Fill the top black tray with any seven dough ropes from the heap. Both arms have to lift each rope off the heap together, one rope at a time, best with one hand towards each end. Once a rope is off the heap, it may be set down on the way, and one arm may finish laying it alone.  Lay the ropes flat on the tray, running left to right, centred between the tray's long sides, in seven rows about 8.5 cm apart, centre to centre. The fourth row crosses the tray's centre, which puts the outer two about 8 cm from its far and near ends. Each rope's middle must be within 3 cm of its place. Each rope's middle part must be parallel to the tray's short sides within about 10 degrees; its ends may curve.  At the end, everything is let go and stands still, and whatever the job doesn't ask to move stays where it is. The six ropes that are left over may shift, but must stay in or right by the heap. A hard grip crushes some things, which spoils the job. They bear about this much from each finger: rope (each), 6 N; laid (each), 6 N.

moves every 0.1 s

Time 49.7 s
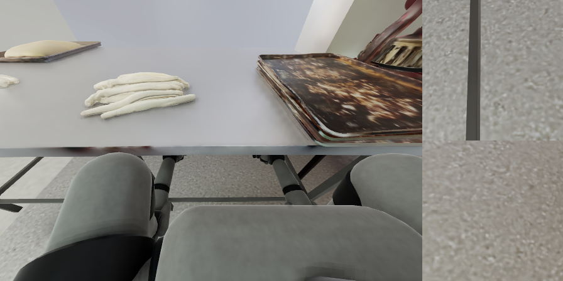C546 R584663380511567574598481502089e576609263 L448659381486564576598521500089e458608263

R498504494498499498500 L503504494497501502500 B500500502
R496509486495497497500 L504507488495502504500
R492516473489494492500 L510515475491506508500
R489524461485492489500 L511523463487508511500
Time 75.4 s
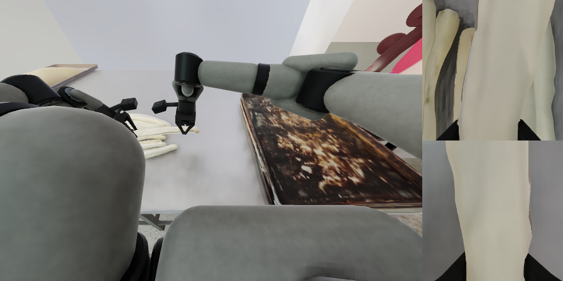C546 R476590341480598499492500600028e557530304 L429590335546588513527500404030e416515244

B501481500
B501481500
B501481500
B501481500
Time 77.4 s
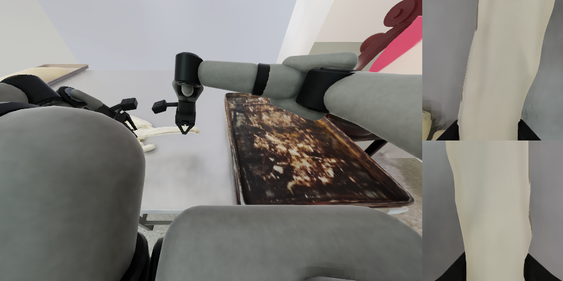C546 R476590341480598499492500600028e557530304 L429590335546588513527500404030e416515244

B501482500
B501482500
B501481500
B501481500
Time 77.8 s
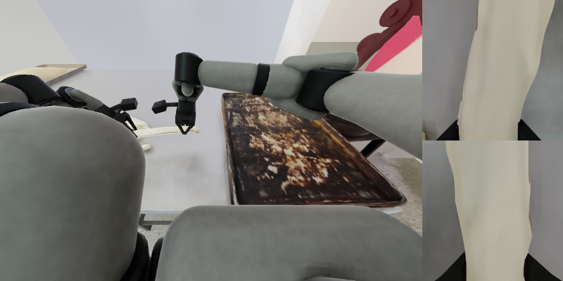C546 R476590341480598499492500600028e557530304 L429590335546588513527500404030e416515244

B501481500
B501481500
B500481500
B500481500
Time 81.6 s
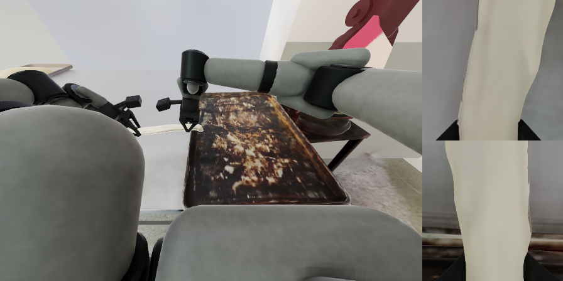C546 R481588344480598502492497600028e562528303 L434588338546588514528501404030e415515245

R545487527506502499500 L543489527507501499500
R552487531509502499500 L551488532509502499500
R559489535512502499500 L558490535512502499500
R560491536514502499500 L560492537514502499500
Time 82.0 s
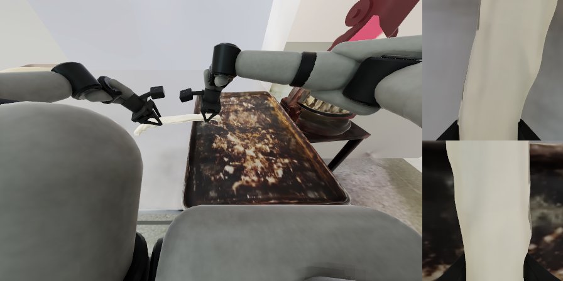C546 R500583356480597515493483598028e577524299 L454584351546585525527514405030e415521253

R560493538514503499500 L559495539515503499500
R559495539514503499500 L558497540515503499500
R556497543513503499500 L556499543513502499500
R555499545511503499500 L554500544511502498500
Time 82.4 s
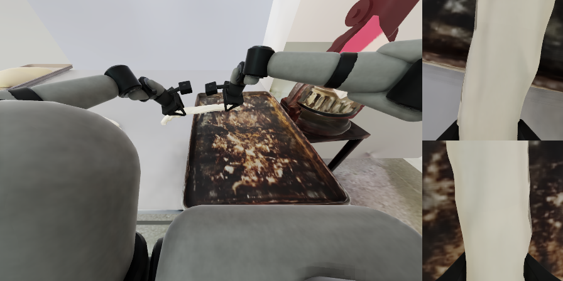C546 R519580369482593533495466594028e589523293 L473583366547579539524531408030e416531265

R552499548510502499500 L553499548510502498500
R549498550509502499500 L551499550510502498500e529540547
R548498552509502500500 L551497552510502499500e536537546
R548499551509502500500 L550500551508502498500
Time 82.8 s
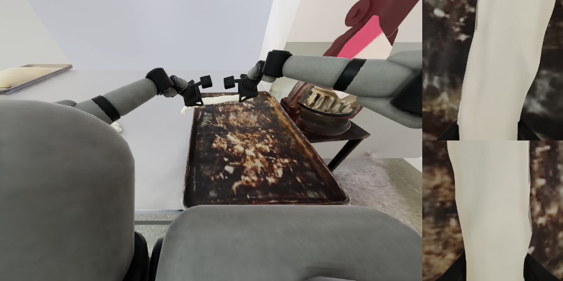C546 R540579392483587547495452588028e592527292 L493583389548571551523545414030e429547285

R547504548507502500500 L549503548507502498500
R546505548507503499500 L548501547507502499500
R539508542506502499500 L542504541506502499500
R533512536504502500500 L537508536504501499500
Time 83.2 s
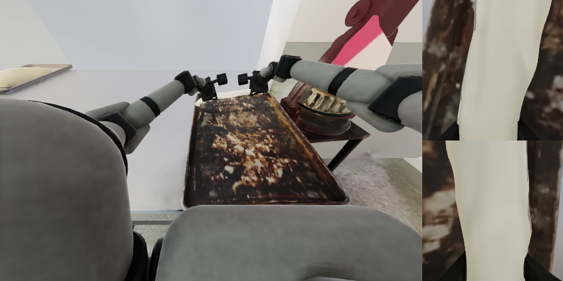C546 R557581410484582555496444583028e590532296 L510585408550566556522553418030e448553298

R523517526 L528514525
R518519519501501500500 L521516518501500500500
R509517511 L511514510
R505515506 L506512505
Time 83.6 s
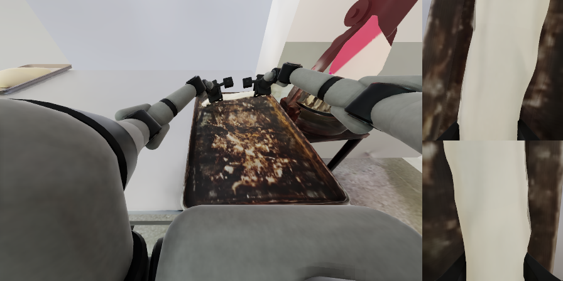C546 R563587417485581556497443582028e585537300 L517591414550566556522553418030e459555303

R501510502 L503508502
R501506501 L500506502
R501503500500500500517 L501503501501500500512
R501502500500500500517 L501502500501500500512
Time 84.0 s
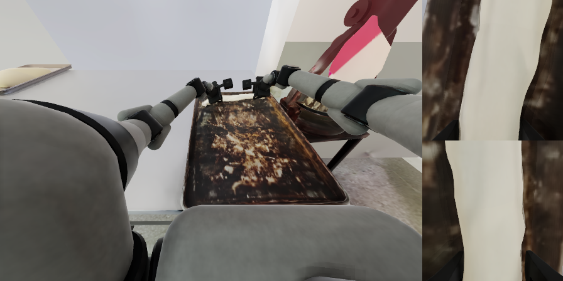C546 R563589417485581557497443582039e584538300 L516592415550565557522554419037e460555303

R501501500500500500510 L501501500500500500508
R501502500 L500502499
R501502500 L501502499
L501502499
L501502499
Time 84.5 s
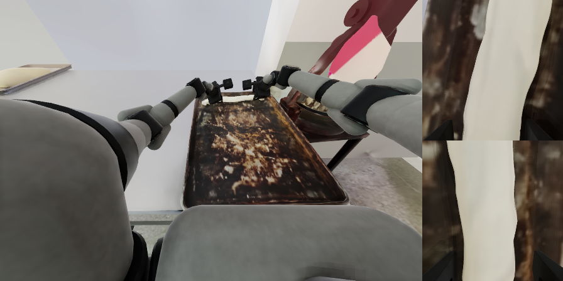C546 R563589417485581556497442582044e584538300 L516592415550565557522554419041e460555303

hold
hold
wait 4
R500494497 L499494497
R501489493 L499489494
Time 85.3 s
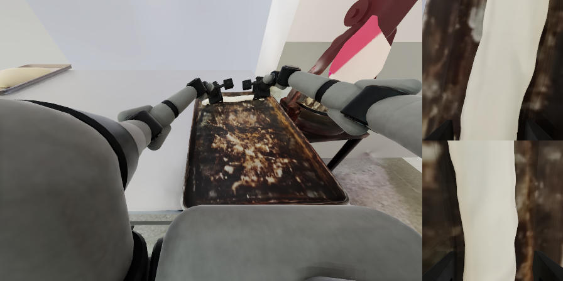C546 R563589416484581556496443582044e585537299 L518592414550565557522554419041e458555303

R498479486 L495479486500501502500
R500471481499501499500 L487474482499501504500
R490469476498500498500 L473471477498501506500
R481474472497499498500 L463474472497502507500
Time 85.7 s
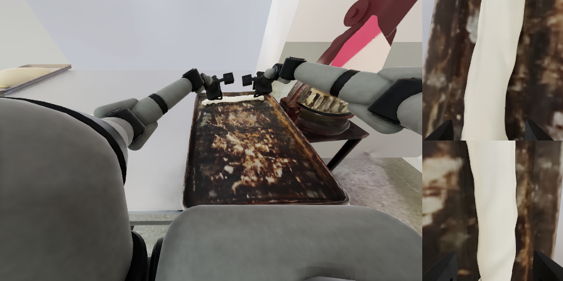C546 R559580409485582555496444583044e591532295 L514582405549568554517554417041e448551299

R467489468494498498500 L446486467495502509500
R459498467492498498500 L434496466493501510500
R452501465492498498500 L428501464492501511500
R449500465492497498500 L429501462492501510500
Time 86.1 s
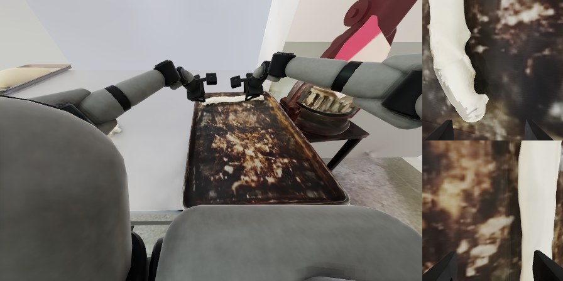C546 R544580396487588546492452588044e591527294 L490581391541579546507547412041e432541287

R444498463492496499500 L433500461492501509500
R446497463492497499500 L434498461492501508500
R447497463491497499500 L436499460492500506500
R446498463491497499500 L437499460492500505500
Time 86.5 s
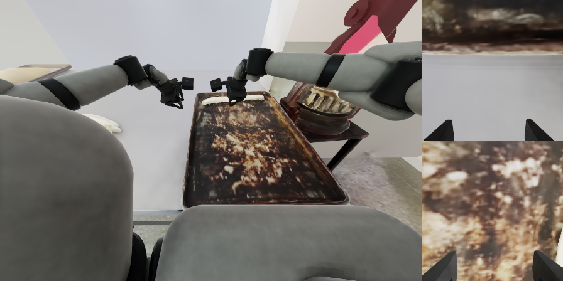C546 R523580382486592536489462592044e584524296 L466580376534587537501539408041e420531272

R445499462491497499493e476499510 L439500460491499504500
R443500461491496499493e473500511 L440500460491499503500
R443500464492496500500 L442502460491499501500
R443501466491497500500 L442503461491498500500
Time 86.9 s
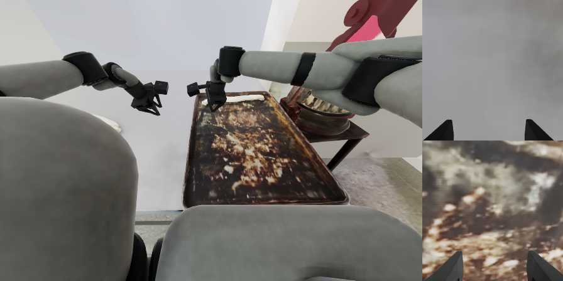C546 R501581369485596525484473595037e573525300 L444580360532591526499528404041e416523258

R442501466490497500500 L442504463491497498500
R441502468491497500500 L441504464491496497500
R441503468491497501500 L443505465491496496500
R440503468491497501500 L446505465490497495500
